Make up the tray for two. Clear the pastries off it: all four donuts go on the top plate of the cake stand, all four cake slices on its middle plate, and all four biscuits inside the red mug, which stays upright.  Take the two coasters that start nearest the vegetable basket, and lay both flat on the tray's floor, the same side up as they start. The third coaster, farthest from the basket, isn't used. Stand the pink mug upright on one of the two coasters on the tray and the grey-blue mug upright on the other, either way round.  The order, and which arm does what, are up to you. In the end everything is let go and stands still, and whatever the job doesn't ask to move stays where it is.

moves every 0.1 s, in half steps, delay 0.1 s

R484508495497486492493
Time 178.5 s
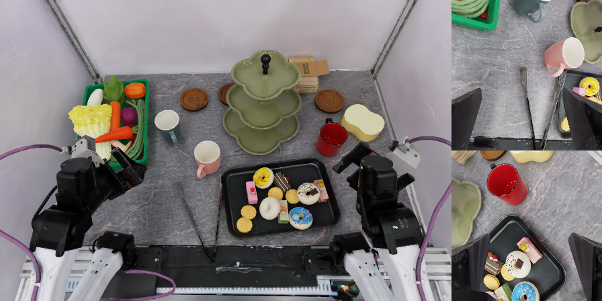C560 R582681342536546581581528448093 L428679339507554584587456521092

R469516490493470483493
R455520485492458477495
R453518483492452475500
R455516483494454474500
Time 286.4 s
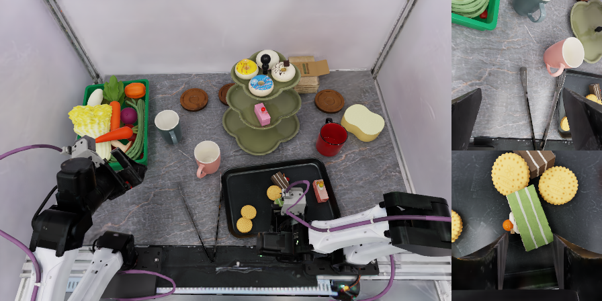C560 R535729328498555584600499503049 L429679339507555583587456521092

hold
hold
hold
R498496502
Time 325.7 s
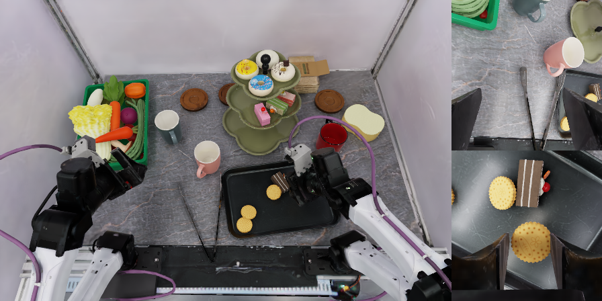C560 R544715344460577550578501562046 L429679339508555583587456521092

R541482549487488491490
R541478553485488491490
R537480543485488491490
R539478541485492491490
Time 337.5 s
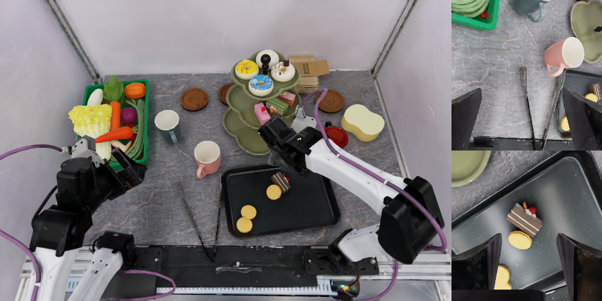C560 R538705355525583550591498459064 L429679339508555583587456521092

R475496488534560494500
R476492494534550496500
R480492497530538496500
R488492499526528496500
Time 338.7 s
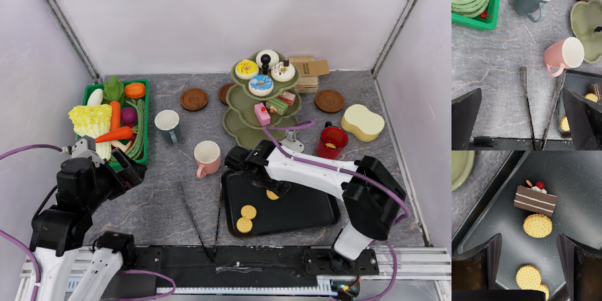C560 R529712349541578548575502434064 L429679339508555583587456521092

R509502515515498493500
R509498515515498493500
R509496515515498493500
R509494515515498493500
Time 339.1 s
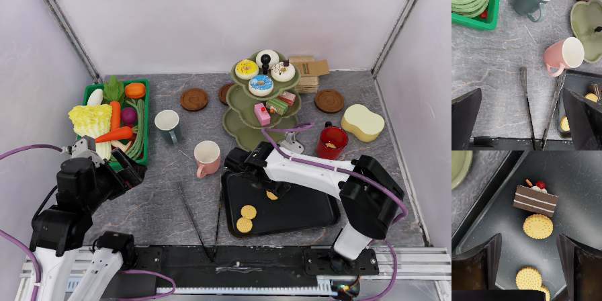C560 R529713349540578548575502434064 L429679339508555583587456521092

R511494515515498491500
R509494513513498493500
R507492511510500495500
R503494508506500496500
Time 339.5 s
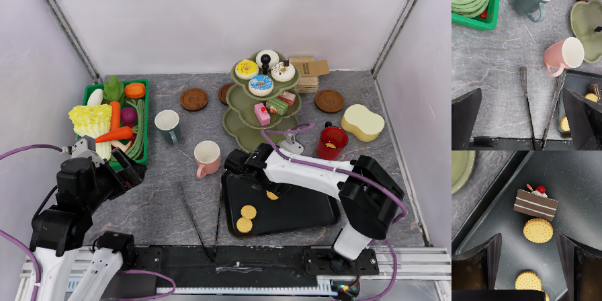C560 R530713350542575551575503434064 L429679339508555583587456521092

R502496506
hold
hold
hold
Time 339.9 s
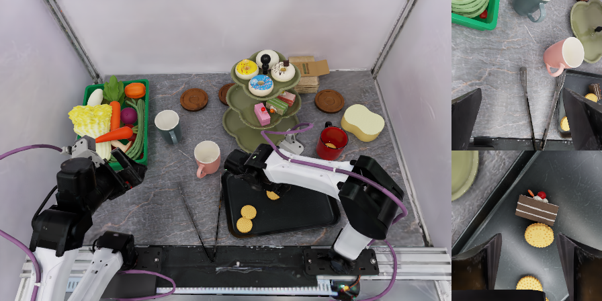C560 R530712351543573553575503434064 L429679339508555583587456521092

hold
R495528488492500503500
R493554480485500507500
R494566474483500507500
R494572476484500505500
R491566483488500505500
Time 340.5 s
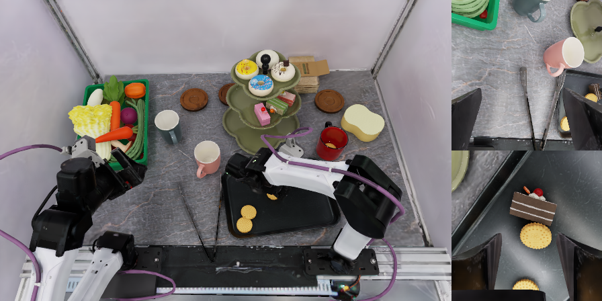C560 R531719349543574551575501434064 L429679339508555583587456521092

R491552489492500505500
R493548489492500505500
R493540491494500506500
R493538491494500506500
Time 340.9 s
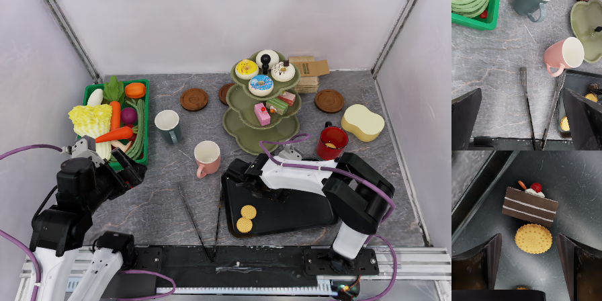C560 R531725349543575550575501434064 L429679339508555583587456521092

R495536490492500505500
R495532490492500503500
R497530490492500503500
R497530490492500503500
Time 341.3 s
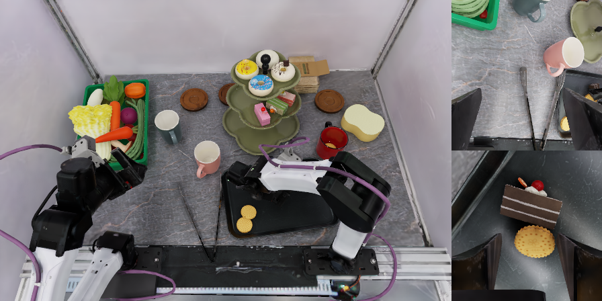C560 R531728349543575550575501434064 L429679339508555583587456521092

R499530490492500503500
R497524490492500503500
R497518490492500503500
R499514490492500503500
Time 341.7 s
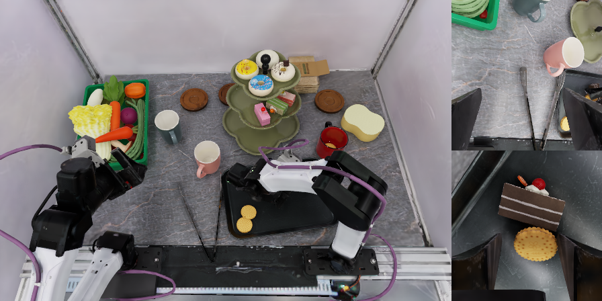C560 R531731349542575550575502434064 L429679339508555583587456521092

R499512488492500501500
R501512488492500501500
R501512488490500501500
R501512488492500501500
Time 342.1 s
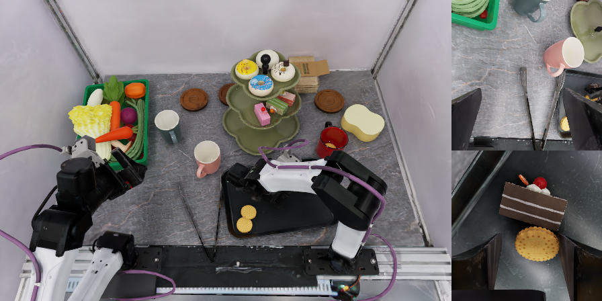C560 R530731349542576550575502434064 L429679339508555583587456521092

R501508492494500502500
R502506494
R502504496
R502504496
R502504496
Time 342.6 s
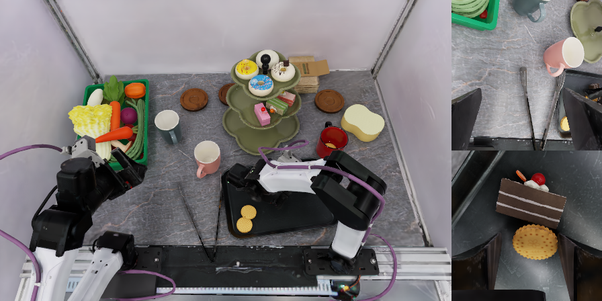C560 R530732348542577549575501434064 L429679339508555583587456521092

R500504496
R500504496
R500504496
R502504496
R502504496
R502502496
R502502496
R502502496
R502502496498500500465
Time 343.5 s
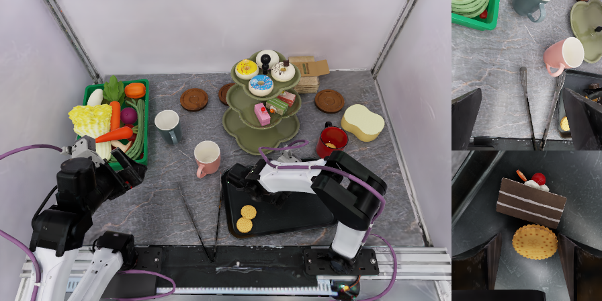C560 R530732348541577549576501434064 L429679339508555583587456521092

R500502496498500500465
R500502496498500500475
R498502498500500500484
R500502500500502500484
